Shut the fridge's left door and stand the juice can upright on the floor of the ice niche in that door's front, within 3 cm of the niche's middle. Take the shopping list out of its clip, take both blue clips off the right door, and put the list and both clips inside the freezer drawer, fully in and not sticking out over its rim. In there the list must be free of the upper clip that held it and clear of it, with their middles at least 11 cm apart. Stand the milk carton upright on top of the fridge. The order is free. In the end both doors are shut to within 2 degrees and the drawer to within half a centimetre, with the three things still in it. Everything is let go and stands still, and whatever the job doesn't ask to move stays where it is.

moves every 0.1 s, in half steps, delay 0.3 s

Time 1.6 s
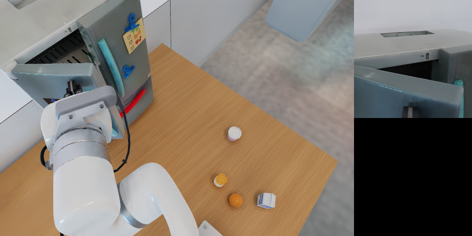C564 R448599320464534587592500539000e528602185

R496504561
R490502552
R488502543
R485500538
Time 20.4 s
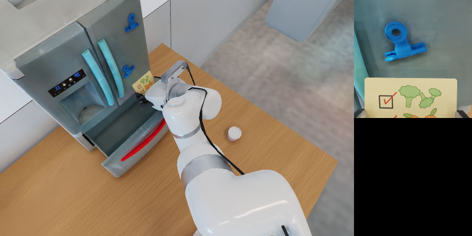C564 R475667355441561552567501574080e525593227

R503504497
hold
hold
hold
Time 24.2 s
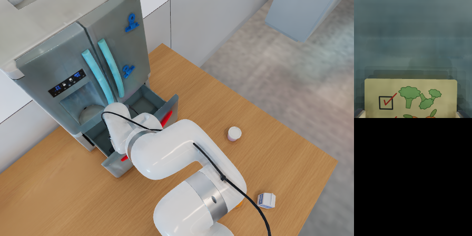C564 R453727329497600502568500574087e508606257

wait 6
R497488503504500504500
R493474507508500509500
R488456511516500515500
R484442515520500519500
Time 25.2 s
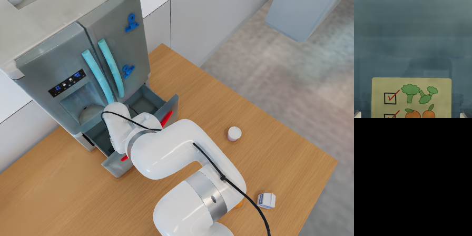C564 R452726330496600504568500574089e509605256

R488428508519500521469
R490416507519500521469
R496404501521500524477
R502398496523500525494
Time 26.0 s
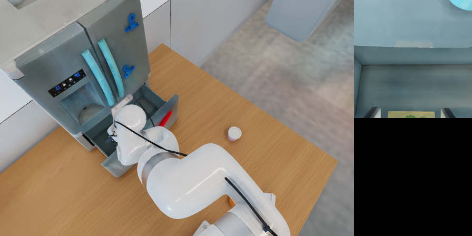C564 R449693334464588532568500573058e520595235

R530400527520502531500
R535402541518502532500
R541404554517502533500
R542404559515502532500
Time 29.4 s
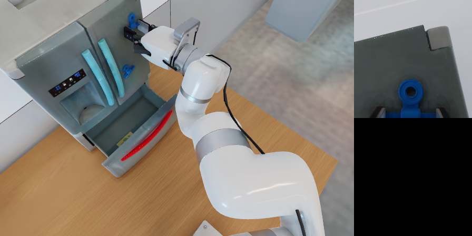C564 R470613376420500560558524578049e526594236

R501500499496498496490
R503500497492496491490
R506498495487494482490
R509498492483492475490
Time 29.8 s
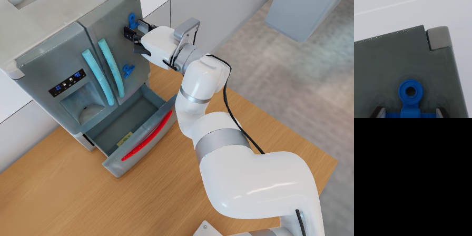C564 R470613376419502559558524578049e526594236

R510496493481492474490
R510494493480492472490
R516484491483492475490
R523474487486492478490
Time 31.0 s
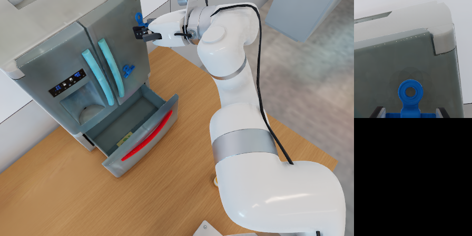C564 R478608369422545544558524578049e528594235

R499530493502500496490
R496558487500500492490
R490574480498500491490
R491544487
R492544485499500493490
R495558486502502490490
R490574480499502490490
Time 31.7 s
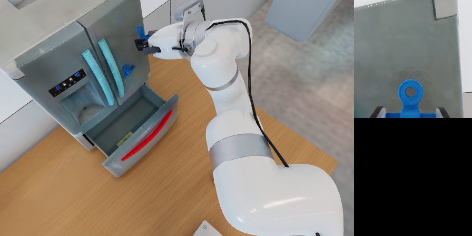C564 R477620367425549545560521578049e528594232

R491548484497500494490
R491544484499500496490
R495558486500502492490
R490574480498500489490
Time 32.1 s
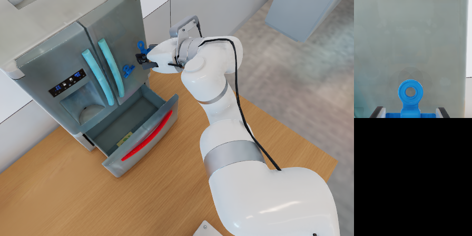C564 R477631364429553546562516577049e529593230

R492546485499500493490
R492544485499500496490
R495558486500502492490
R491576481499502490490
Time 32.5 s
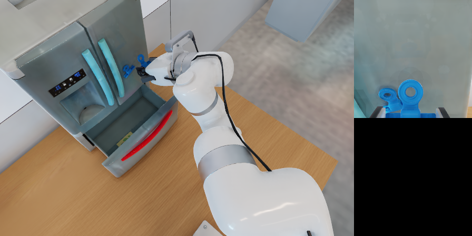C564 R476642362433558547564512576049e528593229

R491546484499498493490
R492546485497500494490
R494558487500502492490
R490578480498500489490
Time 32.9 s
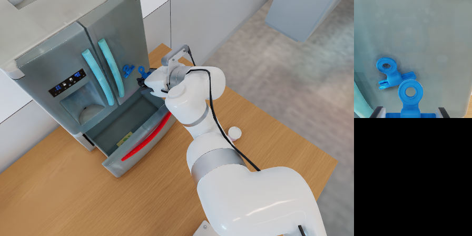C564 R476654360438561549566507575049e528593228

R492548485497500494490
R489548491496500493490
R489560497496500487490
R483578491494500487490
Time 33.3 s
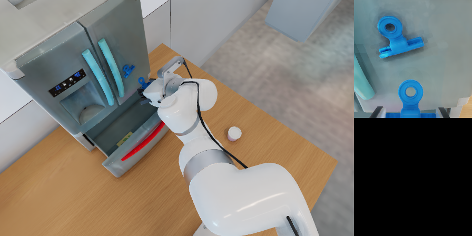C564 R475665357441565549567504574049e527593230

R489546494496500493490
R486546499492498491490
R483558508488500487490
R481560506489500488490
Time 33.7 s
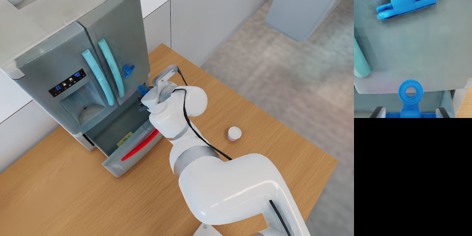C564 R473676357447570548567501574049e524594234

R480558510491498487490
R478562514485500484490
R484542509491500490490
R494544508491498490490
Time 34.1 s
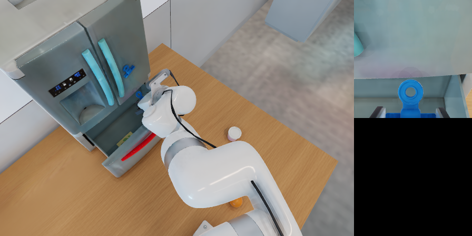C564 R470687359454578543568500574049e520596241

R494560508484500482490
R493544504488500487490
R504542496488500487490
R518554490481500479490
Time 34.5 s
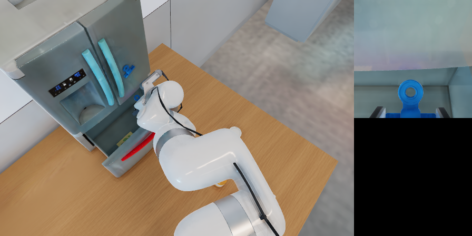C564 R467698360463587534568500574049e516599248

R510542491487500485490
R513538496489500485490
R513550491484500482490
R509544492488500487490
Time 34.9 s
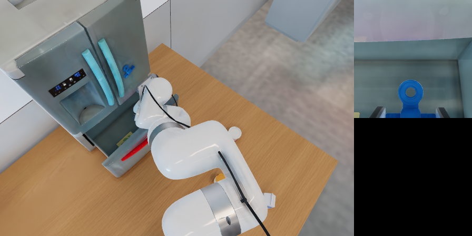C564 R469707358473593524568500574049e511603253

R507532499493500490490
R506532497492500491490
R503532494492498491490
R503524497495500494490
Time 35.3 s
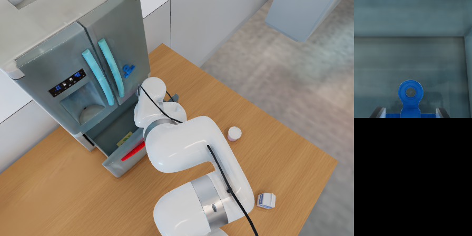C564 R471716357483597516568500574049e508606257

R500514500
R501512499497500497490
R500512500
R500512500497500497490
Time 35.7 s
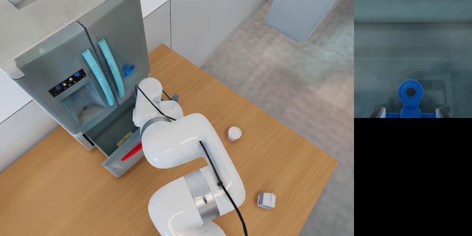C564 R471721356487599512568500574049e505608260

R500512497
R500510500497498497490
R499510499
R499510501500500497490
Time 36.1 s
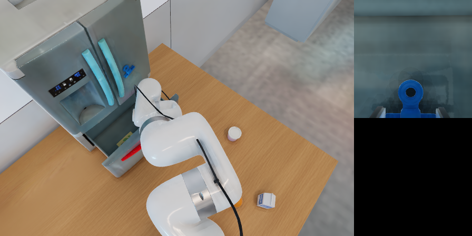C564 R472723356489599510568500574049e504609261

R500508500
R499504499499500499514
R500500500500500500509
R500498500500500500507
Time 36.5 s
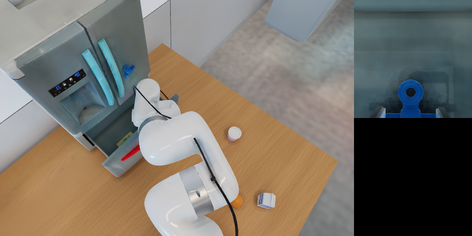C564 R472725355491599509567500574049e504610262

hold
hold
hold
hold
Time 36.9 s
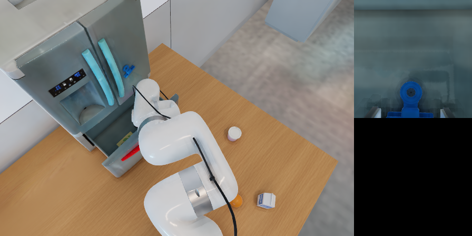C564 R472725355491599508568500574057e504610261

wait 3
R497484503504500504500
R496468504508500509500
R496444504512500513500
R494432503513500515500
R493416504517500519500
R491408505519500524500
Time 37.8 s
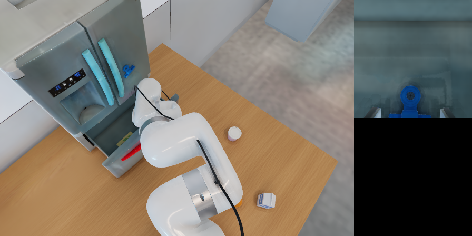C564 R471719356486598514567500574057e507607258

R494404503520500525500
R493400501523500525500
R493402498523500525500
R494404500523500525500
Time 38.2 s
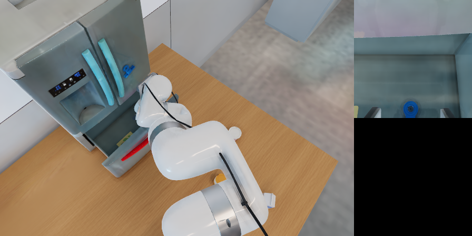C564 R470700358470591528567500574057e514600249

R497418500524498524500
R499428499527496521500
R499448496526496520500
R500458497526496520500
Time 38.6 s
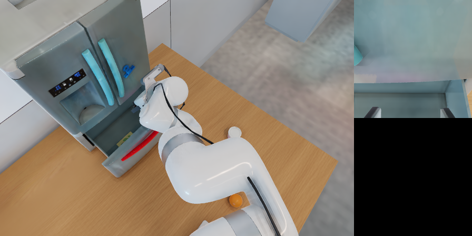C564 R469680359453577543567499574057e521596239

R503466497527494518500
R503464500529494517500
R504466499527496518500
R506466500527496518500
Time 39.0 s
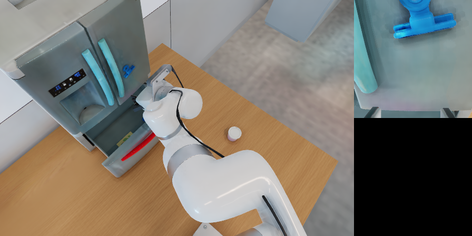C564 R468670359441558555564492577057e524594233

R510468502526496517500
R508468500527494518500
R510470499527496518500
R511472501525496518500
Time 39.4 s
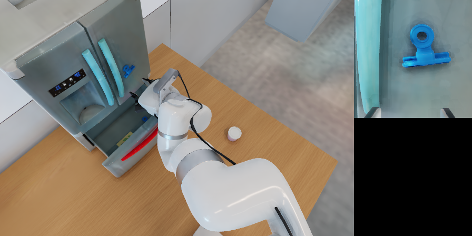C564 R468662359431536563562484577057e526594230

R508474500525494518500
R511476501525496515500
R510488499516498512500
R507492502511498509500
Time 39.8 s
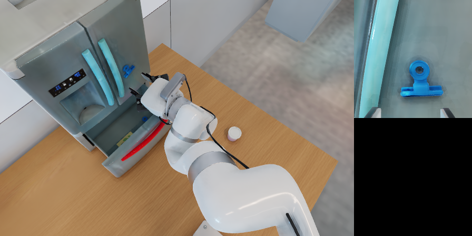C564 R469653359424511564561476576057e528593230

R504500502
R504504502
hold
hold
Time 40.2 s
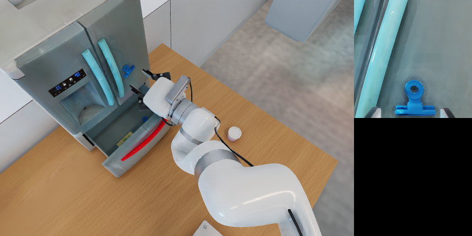C564 R470651359423500563561472574057e528594231

R494504508501502499500
R486506518
R475504523503498497500
R472504526
R470502524501500499500
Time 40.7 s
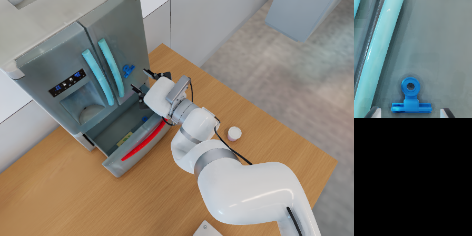C564 R469651361423500564562472573057e527594233

R471502521
R478500514
R485500508
R493500504
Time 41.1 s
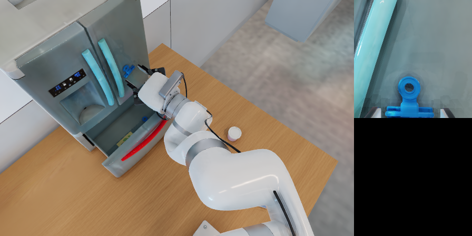C564 R464652366423500564561470573057e525595238

R496500501
R499500499500498500460
R499498499501498499460
R499500501501500499460
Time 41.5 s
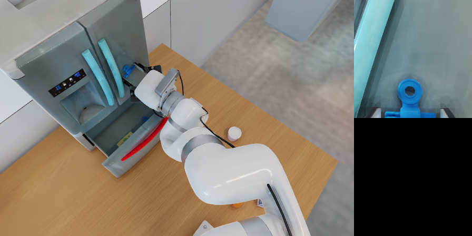C564 R462652367423500564561470573057e524595239

R499500501500500500460
R500500500500500500460
R501500499496502496490
R503500497491504490490
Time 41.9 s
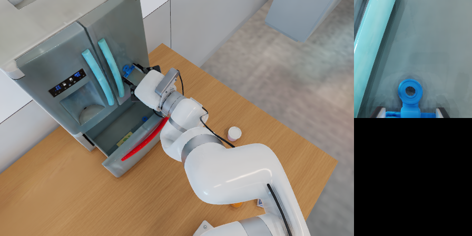C564 R462652367423500564561469573049e524595239

R506498492487506482490
R509496489481508476490
R509494489480510475490
R508494490481510474490
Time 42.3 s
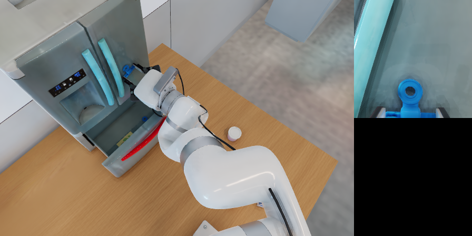C564 R463652366426510566561469573049e524595236

R512488484480510475490
R512476478483508478490
R515466475494504487490
R521472473497502494490
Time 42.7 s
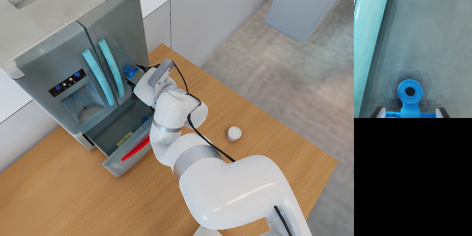C564 R466652364437537568561470573049e526594230

R515486484
R504494496
hold
hold
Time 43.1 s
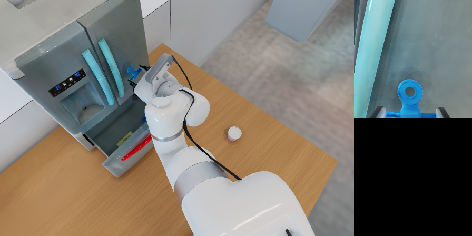C564 R470646360441543568561469573049e528593225

hold
R500532497489502497490
R500562494478504493490
R499572493478504493490
R502570493479504495490
R500572492478504493490
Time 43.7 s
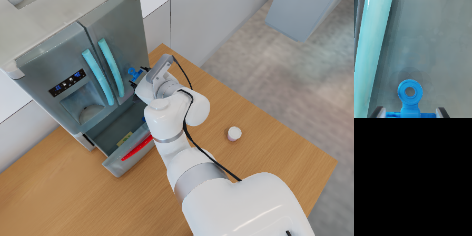C564 R470653359443550565562474574049e527593225

R500568494479504492490
R499568493478504493490
R502572493478504493490
R502568493478504493490
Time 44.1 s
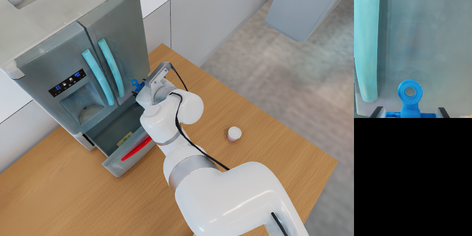C564 R470667358448562558563483576049e525594230

R499570493478504493490
R497570494478504490490
R497566494479504492490
R492562494479504489490
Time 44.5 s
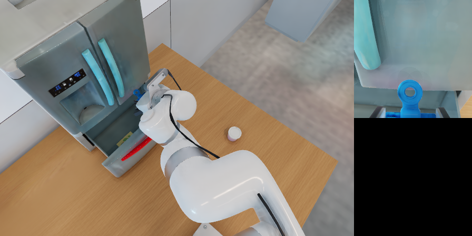C564 R470681356453574548565493575049e523595236

R485566492478504485490
R485554495484500488490
R483554494484500485490
R478560493481500479490
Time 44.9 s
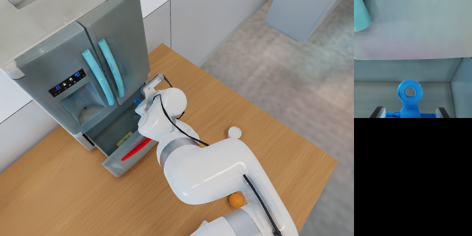C564 R468695354461585536568499574049e519597243

R481546493485498484490
R492546491488500484490
R497552484485502481490
R495552480485500484490
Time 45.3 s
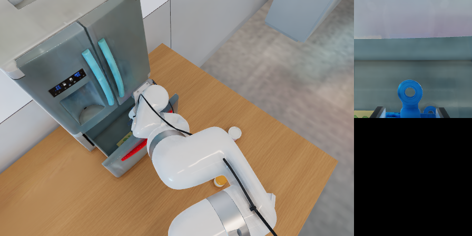C564 R464706352472593525567501574049e513600249

R498540489489498488490
R498534491492500491490
R496530493493500493490
R499524493495500494490
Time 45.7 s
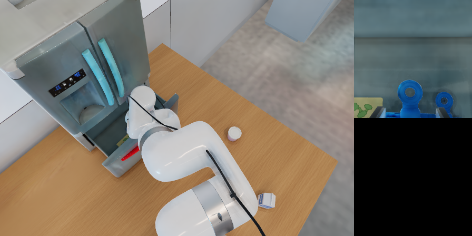C564 R463716348483597515567500574049e509604254

R499518496497500494490
R499514496
R497512497497500497490
R500510497
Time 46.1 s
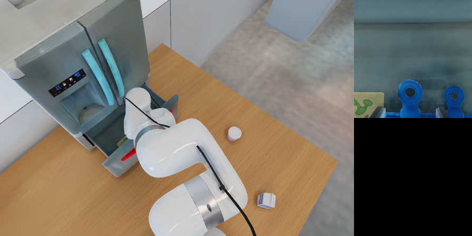C564 R463722346488599511568500574049e506606256

R499508499499500499490
R499508499497500497490
R499510499
R499506499
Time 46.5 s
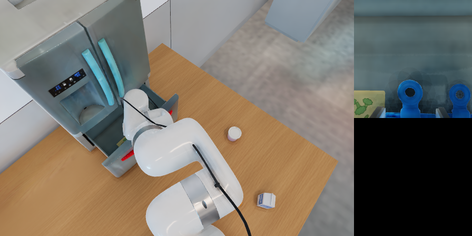C564 R462724345490599510568500573049e505607257

R500502500499500499514
R500500500499500499509
R500498503500500500507
hold
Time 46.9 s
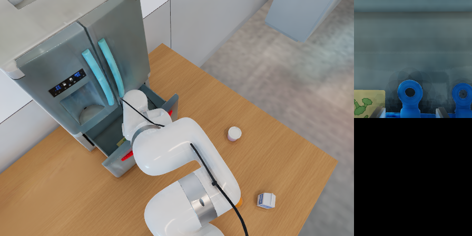C564 R462725345491599508568500574050e504607257

hold
hold
hold
hold
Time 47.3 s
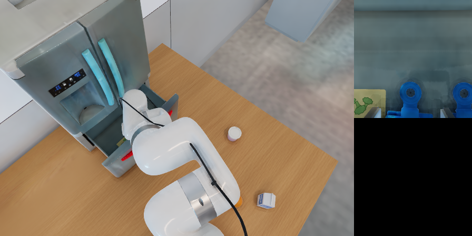C564 R462725345491599508568500574057e505607257

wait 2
R497482503504500504500
R496464504508500509500
R493440504513500515500
R491426502516500518500
R496410498515500516500
R500400494513498515500
R512392486509500510500
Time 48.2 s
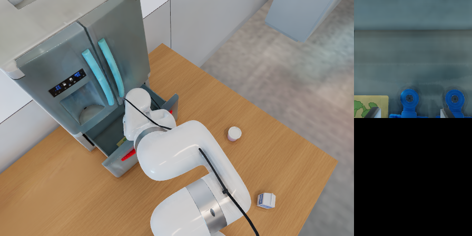C564 R461714347481597517568500573057e509602251

R522392477
R534396472
R540402467
R545438457
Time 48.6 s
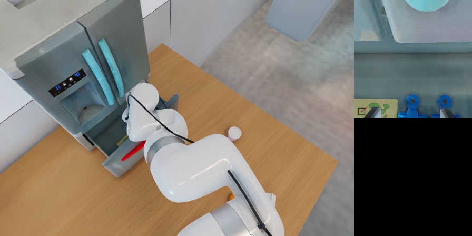C564 R463693343475594522568501574057e519596239

R545468451
R542488448
R538498447
R538512441
